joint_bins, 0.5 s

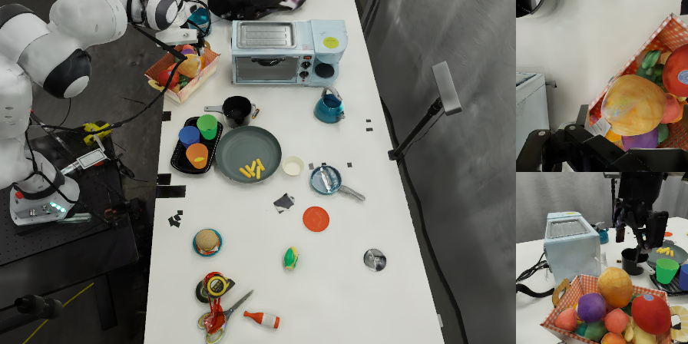R joints -15 32 51 -105 -35 126 -20, 573 314 215, 8 1 -100, -94 33 -7, 88. Camera 447 -711 1207, 17 42 -89, 93 -36 1

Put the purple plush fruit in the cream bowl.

172 159 117 185 118 88 112 255
